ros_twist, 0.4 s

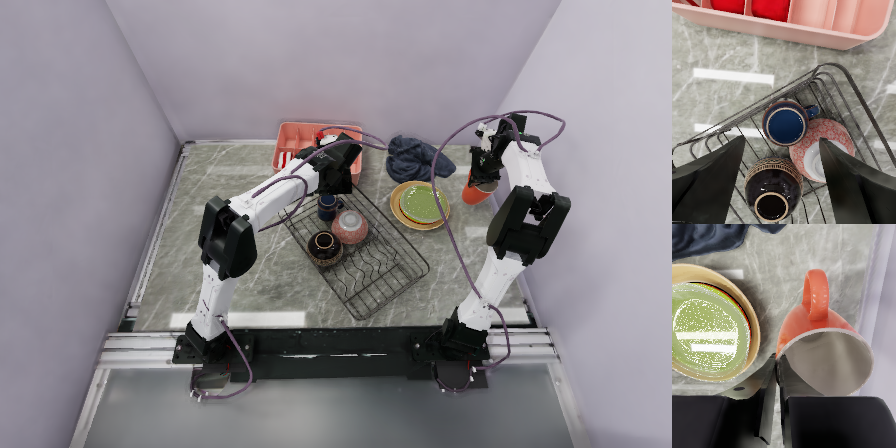R 463 -434 131, 46 3 -89, 0 -100 -4, 5. L 413 17 156, 61 7 -79, 10 -100 -1, 79. Camera -126 10 857, 51 -2 -86, -1 -100 2

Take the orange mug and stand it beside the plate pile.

right_twist: {linear: {x: 0.001, y: 0.000, z: 0.000}, angular: {x: 0.00, y: 0.00, z: 0.00}}
right_gripper: {position: 0.000}
left_twist: {linear: {x: 0.000, y: 0.000, z: 0.000}, angular: {x: 0.00, y: 0.00, z: 0.00}}
left_gripper: {position: 0.079}
